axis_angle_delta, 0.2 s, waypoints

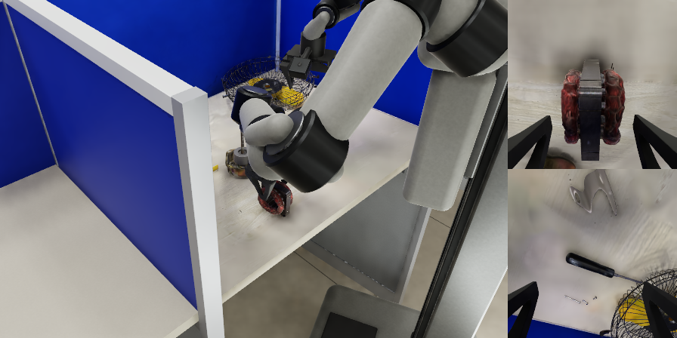R 307 -170 172, 0 0 -100, 100 4 0, 89. L 286 90 64, 0 0 -100, 26 96 0, 69. Camera 0 807 715, 33 -71 -62, -91 -42 0

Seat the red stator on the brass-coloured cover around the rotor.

right position: -0.2 0.1 -0.1
left position: -0.2 0.0 -0.8; rotation: -0.25 0.46 -0.85 0.4; gripper: 7.0
